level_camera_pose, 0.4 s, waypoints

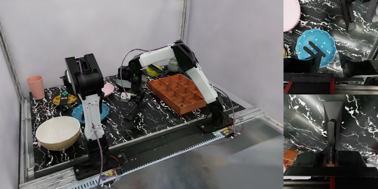R -18 664 1027, -4 99 -15, -89 3 45, 4. L -229 622 922, 49 71 51, 74 -2 -67, 61. Camera 705, 0 51 86, 100 0 0
R495666507496599485411503545004 L443656481549571551574498433061

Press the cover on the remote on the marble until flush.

R494665508493599487410500544005 L443656480549571551574498433062
